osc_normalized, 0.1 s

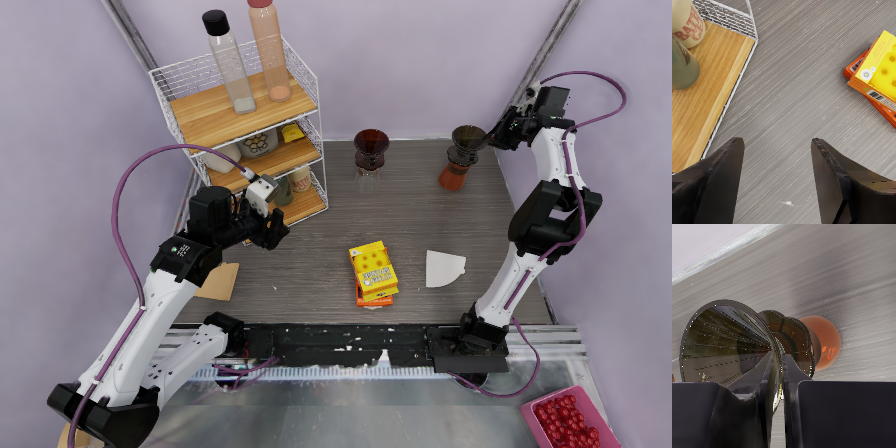R 540 -421 207, 77 12 -63, -23 -87 -44, 7. L 241 168 248, 66 -56 -51, -64 -77 0, 49. Camera -112 15 855, 49 2 -87, -1 -100 -3

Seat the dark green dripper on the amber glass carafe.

[-0.015, 0.000, -0.017, -0.001, 0.018, -0.003, -0.05, 0.000, 0.000, 0.000, 0.000, 0.000, 0.000, -0.17]
